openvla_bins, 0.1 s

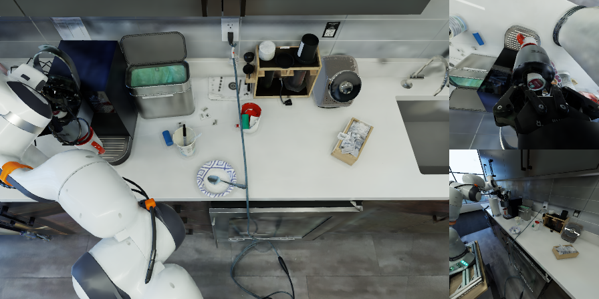R -532 -123 903, -6 3 100, -97 22 -6, 49. Camera 1061, 0 -45 -89

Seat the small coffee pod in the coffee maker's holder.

128 128 128 128 128 128 27
